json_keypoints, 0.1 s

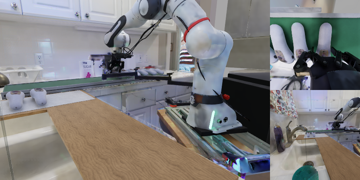R 344 -695 77, 7 -16 -98, 89 45 -1, 76. Camera 400 591 237, -16 -96 -22, -99 17 0
{"arm": {"points": [336.5, -675.9, 194.9, 301.3, -716.8, 77.4, 387.4, -673.6, 76.1]}}

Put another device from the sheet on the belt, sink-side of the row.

{"arm": {"points": [335.3, -672.7, 212.7, 300.1, -713.5, 95.1, 386.1, -670.3, 93.8]}}
